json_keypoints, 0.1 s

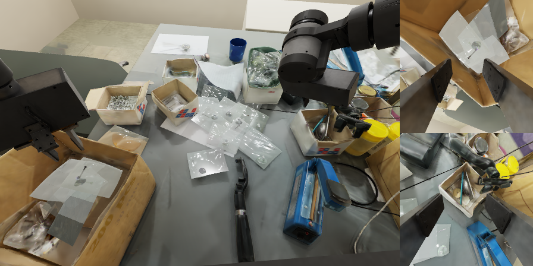R 523 -380 181, 15 -55 -82, -72 -63 29, 61. L 382 260 240, 0 1 -100, -48 88 1, 42. Base. Head -3 54. Camera 153 -8 585, 59 -4 -81, -7 -100 0
{"right": {"points": [505.4, -314.1, 279.5, 552.1, -354.8, 169.1, 494.4, -405.8, 192.9]}, "left": {"points": [381.9, 258.4, 359.6, 366.6, 287.3, 240.0, 396.5, 232.7, 239.2]}, "base": [0.0, 0.0, 0.000], "head": [-0.060, 0.950]}

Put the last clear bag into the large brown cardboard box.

{"right": {"points": [505.4, -314.2, 279.7, 552.0, -354.9, 169.3, 494.4, -405.9, 193.1]}, "left": {"points": [396.2, 253.2, 363.6, 375.6, 278.2, 244.1, 415.5, 231.8, 243.2]}, "head": [-0.058, 0.948]}
